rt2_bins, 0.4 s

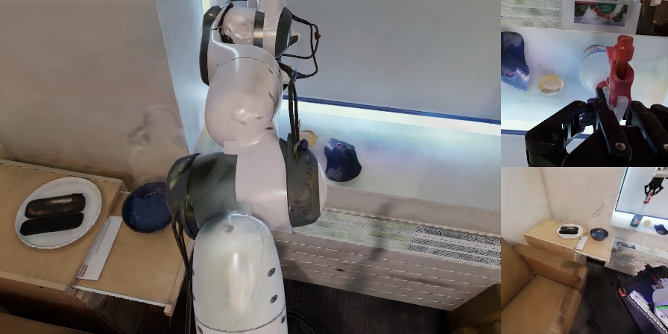R 651 -410 320, 5 -2 -100, 63 77 1, 18. Camera 9 -3 988, 53 -30 -79, -49 -87 0

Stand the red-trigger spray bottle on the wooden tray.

0 112 171 146 128 128 128 254
